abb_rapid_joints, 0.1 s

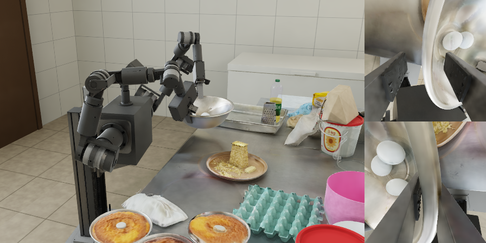R joints 74 95 97 69 30 81 26, 396 -92 240, 17 47 -86, -29 -81 -50, 8. L joints -60 73 8 -66 -147 94 -76, 406 150 275, 14 -42 -89, 22 -87 45, 45. Torso joints 377. Base. Head 0 44. Camera 658 -1647 806, -18 92 -34, 98 19 0
T_ROB_R: MoveAbsJ [73.7,94.9,96.6,68.9,29.7,80.6,26.4], vmax, fine, tool0;
T_ROB_R: g_MoveTo 8.2;
T_ROB_L: MoveAbsJ [-59.7,73.4,8.0,-65.6,-147.3,94.0,-75.8], vmax, fine, tool0;
T_ROB_L: g_MoveTo 45.3;
Set_torso [377.1];
Set_base [0.0,0.0,0.0];
Set_head [0.0,44.0];

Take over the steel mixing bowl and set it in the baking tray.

T_ROB_R: g_MoveTo 0.0;
T_ROB_L: MoveAbsJ [-57.6,73.4,4.8,-66.5,-144.6,93.9,-77.9], vmax, fine, tool0;
T_ROB_L: g_MoveTo 44.5;
Set_head [0.0,43.9];
